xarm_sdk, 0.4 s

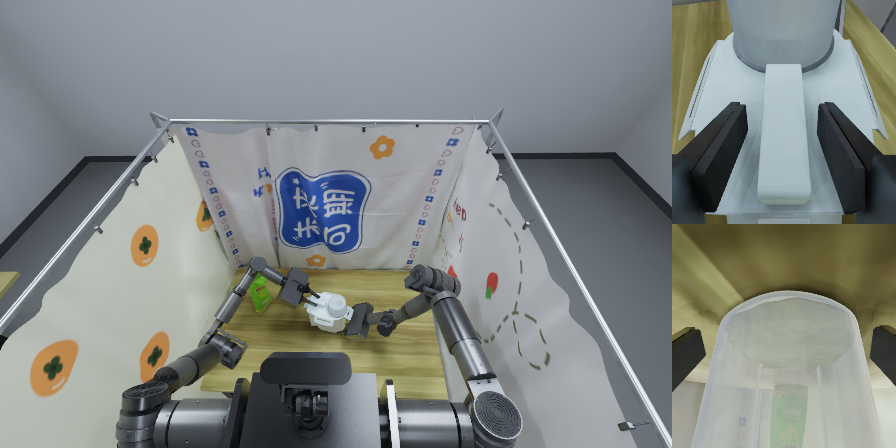R 475 -63 24, 20 68 -71, -96 28 -1, 80. L 509 50 183, -21 -79 -57, -96 26 0, 34. Camera -124 -67 1369, 67 2 -74, 1 -100 -2
right.set_servo_cartesian([474.6, -63.0, 23.5, -179.4, 44.9, -106.0])
right.set_gripper_position(850)
left.set_servo_cartesian([508.6, 50.2, 183.4, -179.6, -54.9, -105.6])
left.set_gripper_position(356)

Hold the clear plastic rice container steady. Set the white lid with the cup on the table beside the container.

right.set_servo_cartesian([474.1, -58.5, 23.4, -179.7, 45.0, -106.0])
right.set_gripper_position(687)
left.set_servo_cartesian([506.7, 47.3, 180.6, -179.4, -55.0, -105.8])
left.set_gripper_position(38)
